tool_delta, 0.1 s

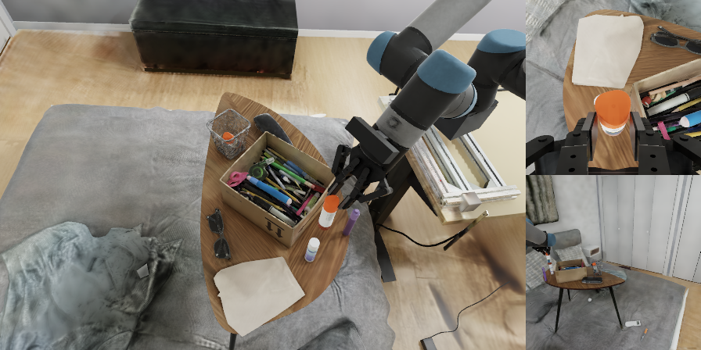R 156 567 343, -47 83 -30, -54 0 84, 26. Camera 783, 0 82 57, 100 0 0

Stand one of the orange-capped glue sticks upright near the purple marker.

R488499517500499500474
